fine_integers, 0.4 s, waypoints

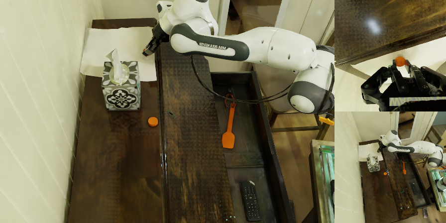R 815 -374 418, 52 -10 -85, 19 98 0, 31. Camera 579 642 1374, 10 -61 -79, -99 -15 0
81524,-37424,41808,2472,25701,-752,3055

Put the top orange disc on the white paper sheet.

82044,-37524,41473,2418,25536,-702,0
